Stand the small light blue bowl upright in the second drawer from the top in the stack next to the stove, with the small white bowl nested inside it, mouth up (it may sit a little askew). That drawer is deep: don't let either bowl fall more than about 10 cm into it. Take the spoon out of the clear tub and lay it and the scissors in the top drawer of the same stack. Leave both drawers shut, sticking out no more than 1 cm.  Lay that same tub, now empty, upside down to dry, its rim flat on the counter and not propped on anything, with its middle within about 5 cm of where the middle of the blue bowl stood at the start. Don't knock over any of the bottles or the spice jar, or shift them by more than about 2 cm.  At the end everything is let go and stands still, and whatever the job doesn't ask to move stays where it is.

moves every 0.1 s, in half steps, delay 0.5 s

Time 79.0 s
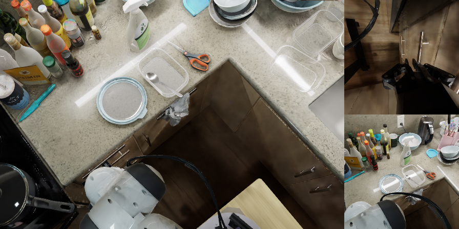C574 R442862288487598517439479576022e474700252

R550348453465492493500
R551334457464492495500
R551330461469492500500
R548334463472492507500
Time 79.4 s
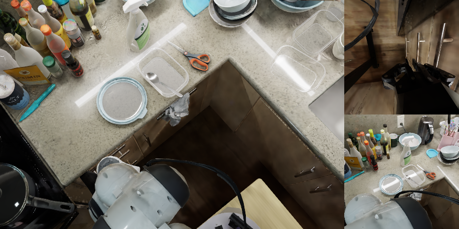C574 R446844285491599504440491580022e487682249

R540384461486490520500
R536432462500488533500
R535486460511486539507
R536520462518486540507
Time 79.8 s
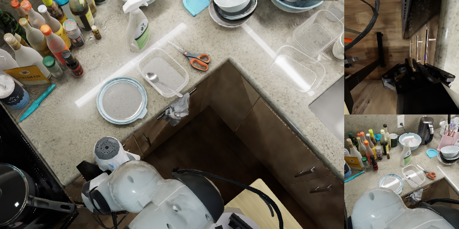C574 R448824285492599489440504580022e501668242

R537540469522488541508
R536542475522488535500
R533536480519490526500
R527540485521490529500
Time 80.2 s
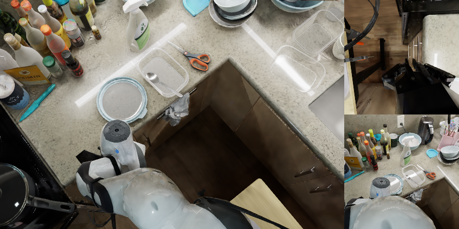C574 R449805286480597484438500578023e510658231

R521540486521490529500
R517538487519490526500
R512542492523492529505
R503544495525492536505
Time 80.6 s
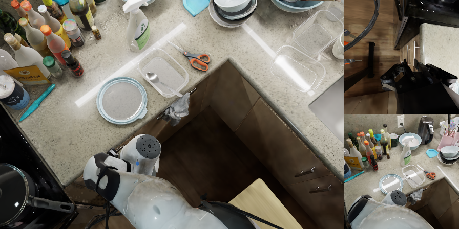C574 R450807285459591493438478575032e512658230

R498546498529492540505
R499550504532492543500
R500554508536494542500
R500556508539496540500
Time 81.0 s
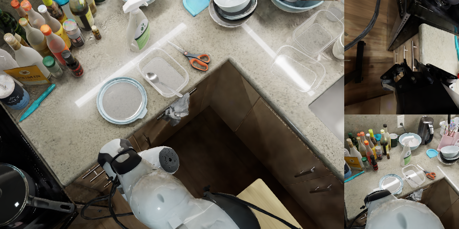C574 R452811285447585502441461571033e513659235

R499558506540498537500e521574600
R497560505542500537500e520586602
R493560507542502535500
R490562508544502533500
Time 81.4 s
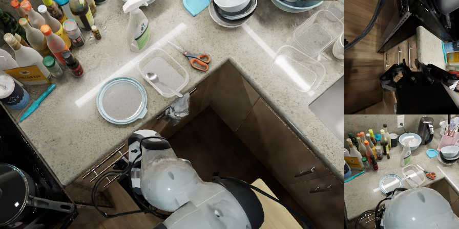C574 R451815286433574510447444563039e515663242

R486562509545504531500
R485562513545506531500
R470558516537506528500
R455554520530506522500
